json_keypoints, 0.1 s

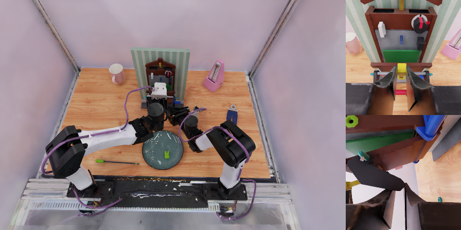R 368 -29 141, 87 47 -11, -12 0 -99, 13. L 373 0 262, 100 -2 -2, -2 -100 0, 15. Camera -120 -49 917, 50 -1 -86, 1 -100 2
{"right": {"points": [263.4, -86.3, 153.4, 370.2, -29.3, 157.0, 366.3, -29.3, 124.5]}, "left": {"points": [253.5, 2.8, 264.7, 373.1, -17.1, 262.0, 373.8, 17.7, 261.8]}}

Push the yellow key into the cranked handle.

{"right": {"points": [263.4, -86.3, 153.4, 369.5, -29.3, 150.7, 367.1, -29.4, 130.8]}, "left": {"points": [253.2, 2.3, 264.8, 373.0, -9.7, 262.9, 373.3, 10.3, 262.9]}}
